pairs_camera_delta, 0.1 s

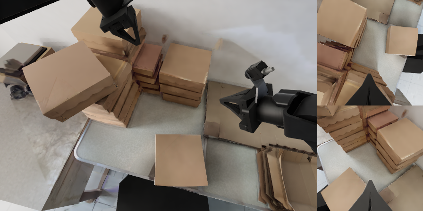R 175 -10 377, -54 -18 82, 72 -60 34, 0. L -61 -174 380, 42 44 80, 7 86 -51, 0. Base. Camera 692, 0 -50 -86

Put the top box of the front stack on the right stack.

L: position x=+0 y=+0 z=+0 | base forward=+5 left=+8 turn_left=-0.5
